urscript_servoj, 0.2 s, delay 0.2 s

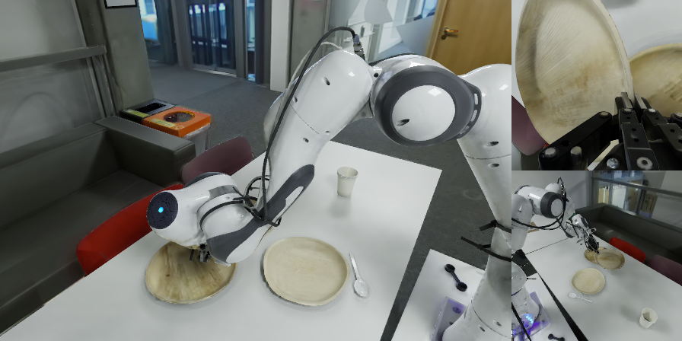R joints 17 36 8 -103 -53 122 41, 622 136 98, 20 -59 -78, -25 74 -62, 6. Camera 131 591 727, 53 -67 -51, -78 -62 0
servoj([0.2980, 0.6280, 0.1347, -1.7925, -0.9209, 2.1373, 0.7092])
rq_move(236)

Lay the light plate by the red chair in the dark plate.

servoj([0.3688, 0.7174, 0.1628, -1.6285, -0.8818, 2.0498, 0.6689])
rq_move(255)
